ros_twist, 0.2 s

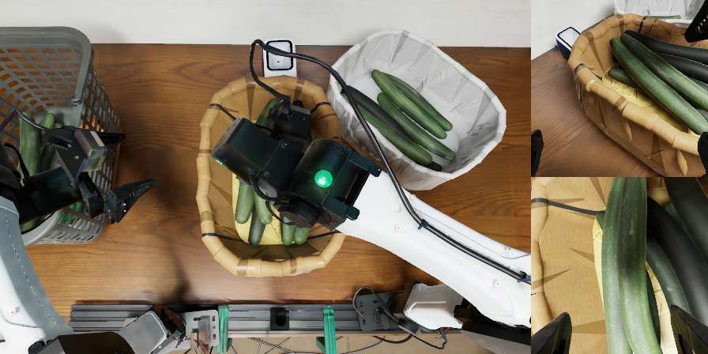R 281 25 272, 57 8 -82, -24 -94 -25, 57. L 280 247 306, 49 -77 -41, -84 -54 0, 96. Camera 67 56 789, 33 -4 -94, -9 -100 2

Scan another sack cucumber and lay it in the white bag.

right_twist: {linear: {x: 0.003, y: 0.002, z: -0.006}, angular: {x: -0.01, y: 0.01, z: 0.01}}
right_gripper: {position: 0.057}
left_twist: {linear: {x: 0.000, y: 0.000, z: 0.000}, angular: {x: 0.00, y: 0.00, z: 0.00}}
left_gripper: {position: 0.096}
